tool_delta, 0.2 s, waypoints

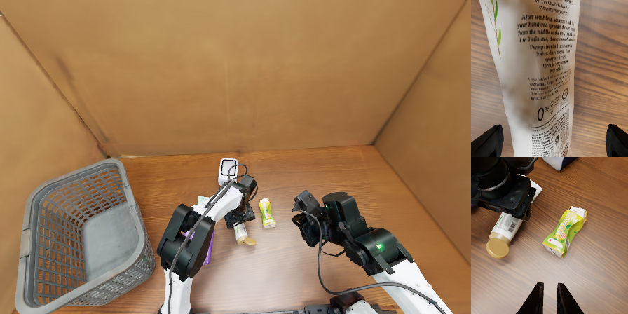R 178 606 282, -43 72 55, 78 0 62, 11. L 0 795 364, 3 100 5, 94 -4 33, 68. Camera 851, -2 74 67, 100 2 0

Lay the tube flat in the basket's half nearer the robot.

R500500500500500500499 L492489533506495498499
